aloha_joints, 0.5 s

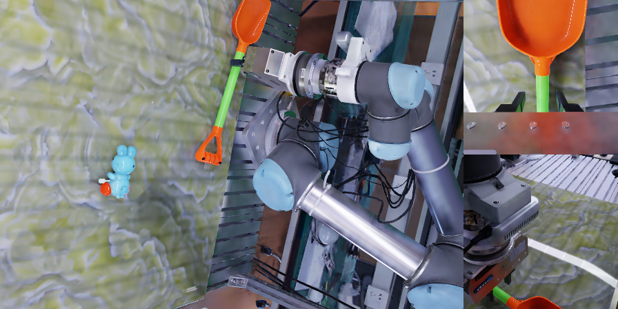R joints -52 -118 136 -109 -90 46, 256 -144 37, 0 0 -100, -99 14 0, 44. Camera 1079 -50 634, -81 10 -57, -58 -18 79
[-0.906, -2.053, 2.379, -1.896, -1.569, 0.811, 0.41]

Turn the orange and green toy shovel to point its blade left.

[-0.909, -2.036, 2.414, -1.948, -1.569, 0.809, 0.37]
